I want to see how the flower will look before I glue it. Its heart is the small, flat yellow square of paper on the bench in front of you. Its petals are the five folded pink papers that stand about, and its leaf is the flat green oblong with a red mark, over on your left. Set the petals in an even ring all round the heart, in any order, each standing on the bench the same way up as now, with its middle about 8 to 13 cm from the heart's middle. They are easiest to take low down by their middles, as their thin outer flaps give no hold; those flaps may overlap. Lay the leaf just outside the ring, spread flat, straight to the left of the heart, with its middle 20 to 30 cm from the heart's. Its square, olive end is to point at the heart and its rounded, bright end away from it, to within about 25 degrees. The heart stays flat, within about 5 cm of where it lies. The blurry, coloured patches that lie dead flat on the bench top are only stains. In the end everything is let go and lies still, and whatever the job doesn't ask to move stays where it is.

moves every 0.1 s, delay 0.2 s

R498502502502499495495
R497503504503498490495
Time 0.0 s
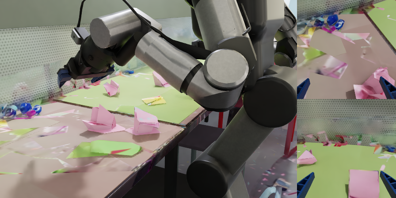C517 R533548596408523531531499595101e634537521 L449553462446559560575502566101e539533391

R491504507508494480500e513492547
R488507511511491472500e507491568
R484507512513485467500
R483507515512482464500
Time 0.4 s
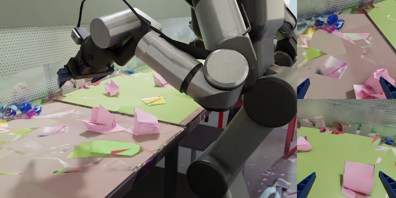C517 R532552600416546528523484596097e634534537 L449553462446559560575502566101e539533391

R483505518511480464500
R482505519509478465500
R483506518505476467500e448436581
R483506519503474467500e438435564
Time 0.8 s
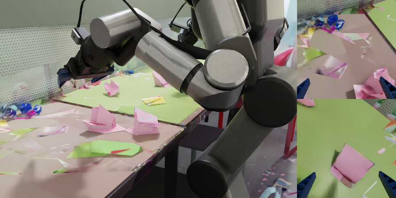C517 R527558605444581516482469594097e622522571 L449553462446559560575502566101e539533391

R487506522501474467500
R483504520498474469500
R484502518496477475500
R488501519496479477500e421447500
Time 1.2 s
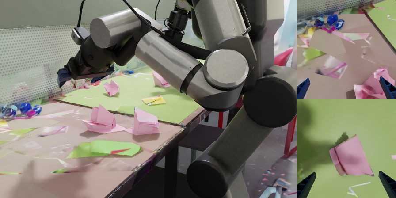C517 R521563611487599498434493575097e593498592 L449553462446559560575502566101e539533391

R491497516498486484500e438462493
R492495513499491490500e454476489
R495496508500497496500
R498498503
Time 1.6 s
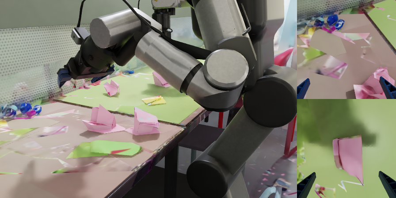C517 R519564615507599493422510562097e574486593 L449553462446559560575502566101e539533391

hold
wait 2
R500506499
R501512500500499500500
R505527499
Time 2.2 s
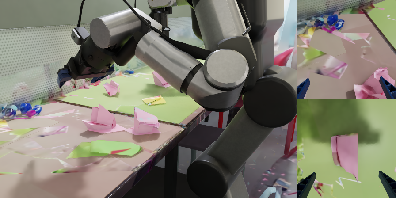C517 R518564616508600494422510562097e570485591 L449553462446559560575502566101e539533391

R506539499500498499500
R508542497e496513497
R506538496e495511496
R506529499
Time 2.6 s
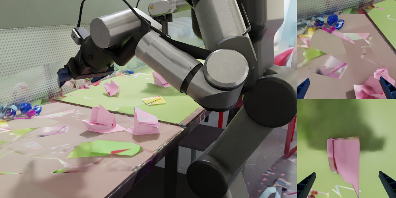C517 R519577615508599493421510560097e569489591 L449553462446559560575502566101e539533391

R504524498
R504517499
R503511499
R502505500500500500460
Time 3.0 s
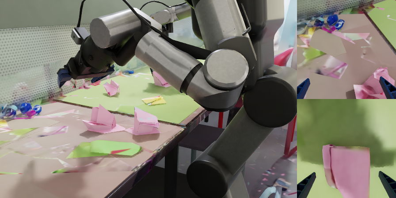C517 R520586615508599494421510560097e568493590 L449553462446559560575502566101e539533391

R501503500500500500460
R501501500500499499460
R501501500500499499460
R501501500500500500469
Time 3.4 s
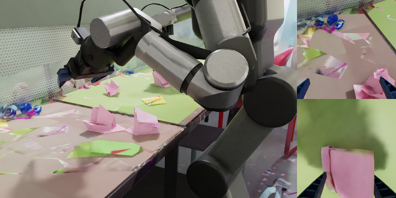C517 R520588615508599494421510560052e568494589 L449553462446559560575502566101e539533391

R501500500500500500475
R501500500500500500475
R501501500500500500475
hold
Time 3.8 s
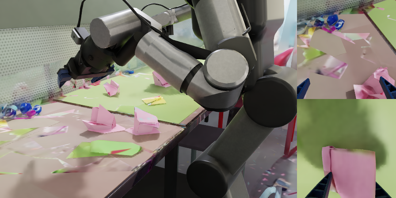C517 R520588615508599494421510560046e568493590 L449553462446559560575502566101e539533391

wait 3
R500491499
R500481499
R495476483500505500490
R490476467500510501490
R487484450500512501490
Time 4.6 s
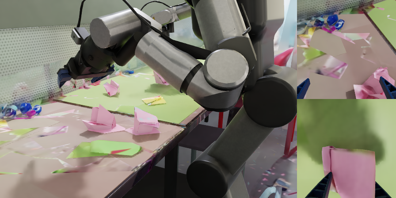C517 R521582612509599494424511564046e570491591 L449553462446559560575502566101e539533391

R488490443500515501490
R488497440500514500490e496490500
R489500443500514500490e490492497
R490504450500512500490
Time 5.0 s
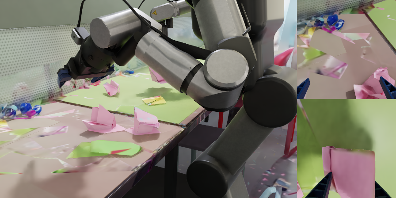C517 R516578591507599492441510580046e572487592 L449553462446559560575502566101e539533391

R491507457500509500490
R494513470500506500490
R495517480499503500490
R500516491
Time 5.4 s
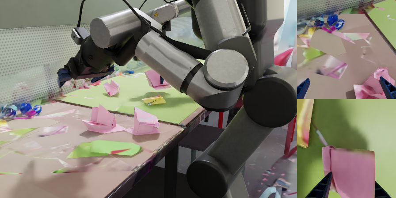C517 R512582573505599491454510588046e568488590 L449553462446559560575502566101e539533391

R501512496
R500506499500500500524
R500502499500500500524
R500500500500500500519
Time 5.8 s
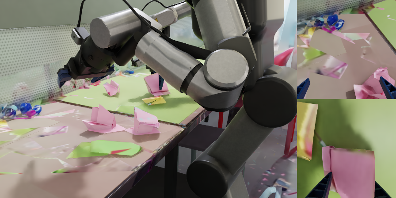C517 R513586571505599490455511589050e566490589 L449553462446559560575502566101e539533391

hold
hold
hold
hold
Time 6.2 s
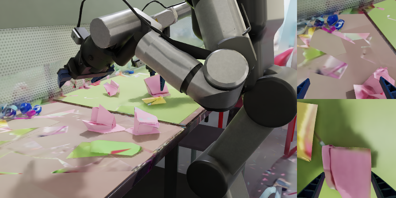C517 R513586571505599490455511589069e567489590 L449553462446559560575502566101e539533391

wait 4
R499492501
R499484501
R497466504501500501527
R496452505501500501527
R501452506501496502515
R509460506501493502500
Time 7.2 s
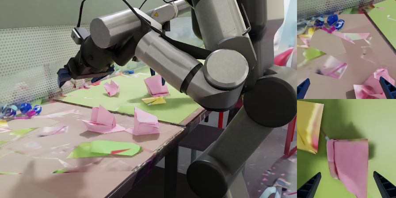C517 R513572572506599491454511588095e570483591 L449553462446559560575502566101e539533391

R529474506501485502500
R543483506502477504500e544475511
R553495506502475504500e551478508
R555500506503475503500
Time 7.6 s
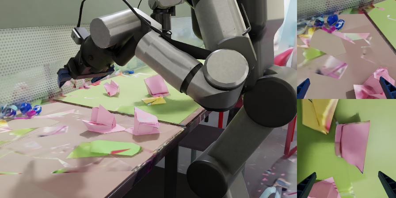C517 R523563574504600493436508577095e580476594 L449553462446559560575502566101e539533391

R555507505503475502500
R555511504502475502500
R549514504502479501500
R542515503502483500500
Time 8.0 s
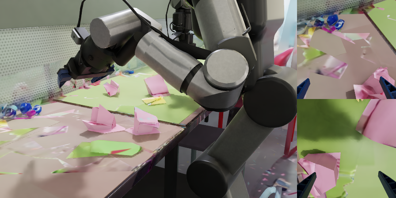C517 R546566577500600498410501544095e601469595 L449553462446559560575502566101e539533391

R528511501501489500500
R519508501501494499500
R508504501501497500500
R504501500
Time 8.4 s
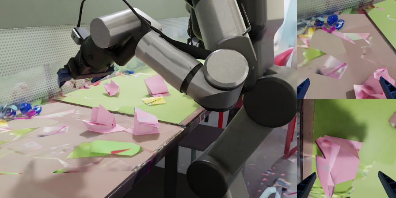C517 R556569578500600500405500530095e610467593 L449553462446559560575502566101e539533391

hold
hold
hold
hold
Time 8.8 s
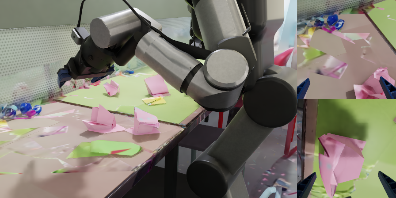C517 R557570578500600500404499529095e611468593 L449553462446559560575502566101e539533391

R500508500
R501516501
R502530500499499499500
R502539500
R503537499
R504530498
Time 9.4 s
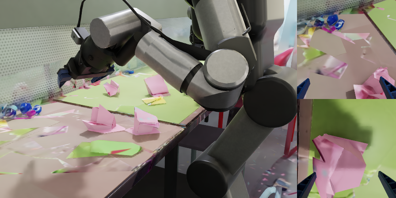C517 R557582578499600500404499528095e608472594 L449553462446559560575502566101e539533391

R502520499
R502513499
R500506500500500500460
R500502500500500500460
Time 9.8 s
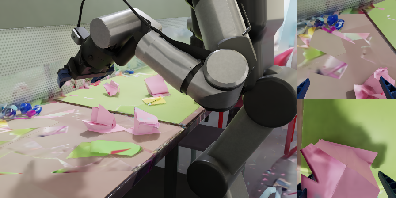C517 R557589578500600500404500528095e605476595 L449553462446559560575502566101e539533391

R500500500500501500460
R500500500500501500476
R500500500500500500477
R500500500500500500478
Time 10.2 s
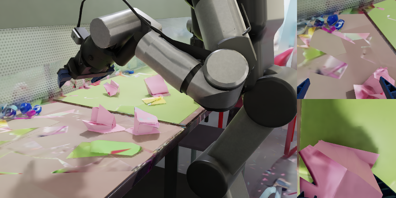C517 R557589578500600500404500528064e604477596 L449553462446559560575502566101e539533391

R500500500500500500478
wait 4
R499491500500500500504
R499482499
R487477487500495501500
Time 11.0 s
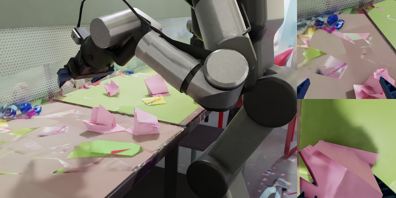C517 R558589577501600499404501529063e604477596 L449553462446559560575502566101e539533391

R477478473500490501500
R466485459500485501500
R461492453500483501500
R461497451500482501500
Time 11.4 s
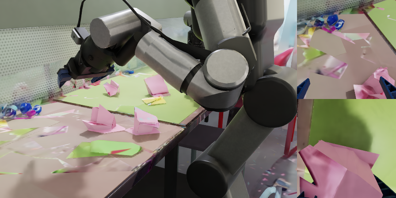C517 R551581568501600500402501518063e597477595 L449553462446559560575502566101e539533391

R463499453500483501500e447527493
R468504460500486501500e454526489
R473509465499488501500
R482514477500492500500
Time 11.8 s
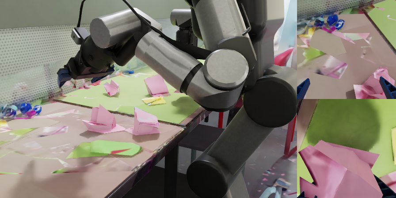C517 R537581550500600500400500494063e579486594 L449553462446559560575502566101e539533391

R488517486500495500500
R496515494
R500512497
R501506500500500500524e495498499
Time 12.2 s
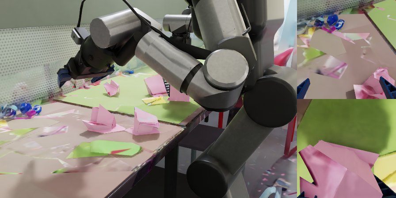C517 R531587543500600500401500486063e569492590 L449553462446559560575502566101e539533391

R501502500500500500524e496495499
R499499501501499500515
hold
hold
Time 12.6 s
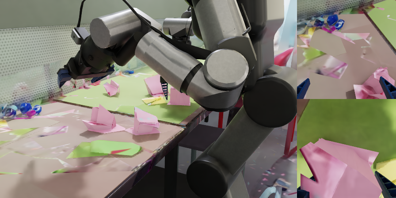C517 R532589543500600500401500486086e568492590 L449553462446559560575502566101e539533391

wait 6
R500491500
R500483500
R498464501500500501494
R498449501500501501494
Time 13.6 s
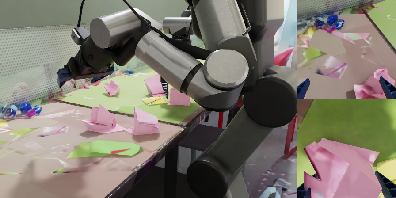C517 R532584543501600500401501486085e568487590 L449553462446559560575502566101e539533391

R486450505
R478458508501499503500
R459472517502499506500e494475497
R444482524502498507500e488482494
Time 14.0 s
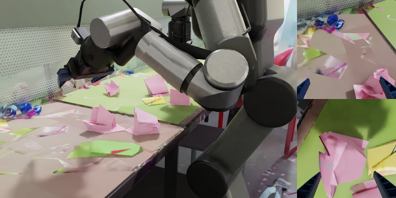C517 R529567544501600500401501485081e568479591 L449553462446559560575502566101e539533391

R437491528503499507500
R436496527502500507500
R436499527502499506500
R436499527502499506500
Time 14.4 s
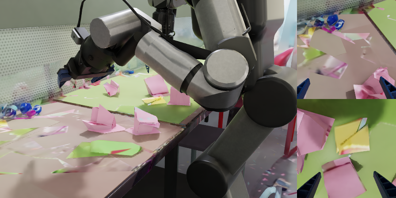C517 R505563554491600503402492482081e562475588 L449553462446559560575502566101e539533391

R436503526502499507500
R437507526502499507500
R447513523502500505500
R456518519501500504500
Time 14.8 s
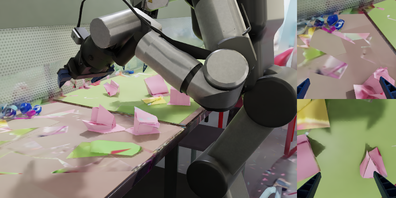C517 R479564565482598506404484478081e553479582 L449553462446559560575502566101e539533391

R471516512
R484512507500501501500
R493506502
R498503500
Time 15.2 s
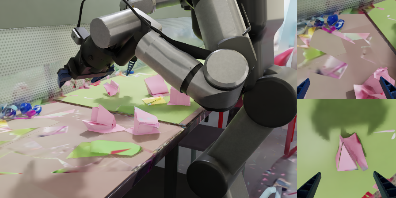C517 R466570571479597507404481478081e545484575 L449553462446559560575502566101e539533391

hold
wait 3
R498508501
R496515501501499501500
R495528502
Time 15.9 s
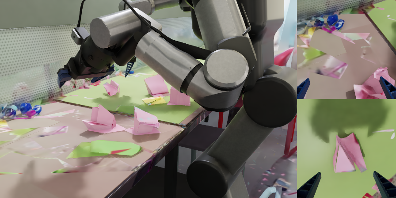C517 R465572571478597507405480478081e543488573 L449553462446559560575502566101e539533391

R494537503
R495536503
R496529502
R498519501
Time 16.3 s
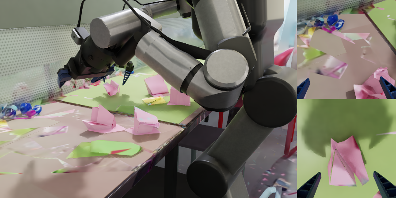C517 R462584572477597508405479477081e541494568 L449553462446559560575502566101e539533391

R499513500
R500506500500500499460
R501502500500500499460
R500500500500500500460
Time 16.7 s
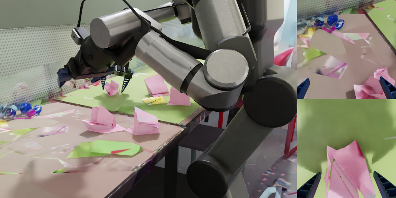C517 R461589573478597508405480477067e539497565 L449553462446559560575502566101e539533391

R500500499500500500472
R500500499500500500472
R500500500500500500473
hold
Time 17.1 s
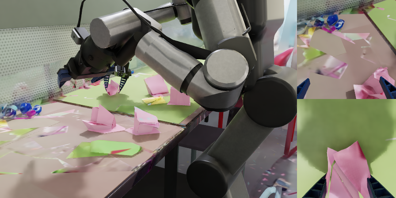C517 R461589572478597508405480477053e539497565 L449553462446559560575502566101e539533391

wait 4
R500492500500500500504
R500484500
R510476494
R521474486500501500500
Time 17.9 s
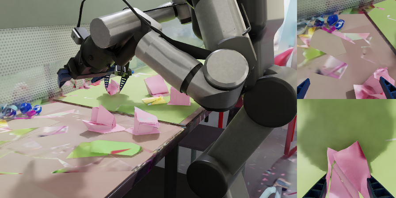C517 R462587572478597508405481477052e541495567 L449553462446559560575502566101e539533391

R533484479500500500500
R540493474500500501500
R539504476500500500500
R533510479
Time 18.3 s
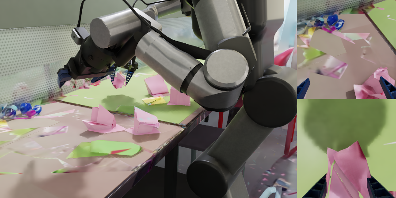C517 R474580564478597508404480480052e547490576 L449553462446559560575502566101e539533391

R521517487e509514505
R512520493e505518501
R506516496
R502511497
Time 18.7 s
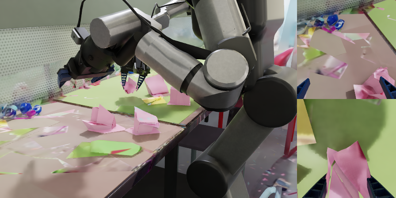C517 R483585559478597509404480479052e552490580 L449553462446559560575502566101e539533391

R500506499500501500524
R500502500500501500524
R500500500500500500515
hold
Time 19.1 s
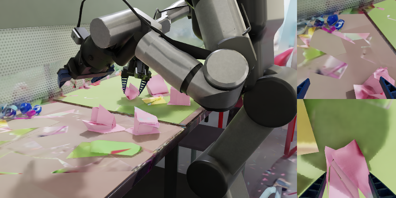C517 R483588558478597508404480480074e552493580 L449553462446559560575502566101e539533391

hold
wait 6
R502491500 L502502502495502499500
R504482499 L505504505491504499500
R506461496500500500526 L510506513481511497500
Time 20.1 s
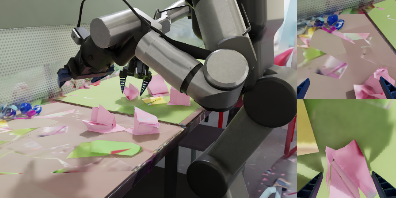C517 R484586558479597508404481480075e553490581 L449554462447562558576504565101e532532390

R509446495500500501526 L515510517473515495500
R514446502497503503515 L516509521469521494500e402457497
R521454509493507503500 L518511523468524491500e390429506
R533468522487513504500 L516512518468525490500
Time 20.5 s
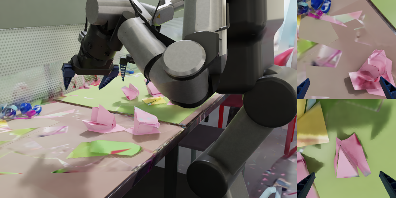C517 R489570557478597506404479482100e560483586 L456558468463582543588515546101e511523391

R541476530482517505500 L516512517469526489500
R548487538480520503500e581494520 L513509517475523488500e440441557
R547490538479520502500e577494510 L509507514479521488500e457453559
R548493538478520501500 L503503510486514493500
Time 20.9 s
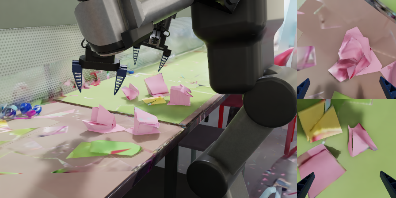C517 R504559568472595489404473509101e583476594 L464564476491599514599508506101e479500403

R547493541479520500500 L502501508492508496500
R547493541479520498500 L502501504497503498500
R547493540478520497500
R542494537481517496500 Le498484502
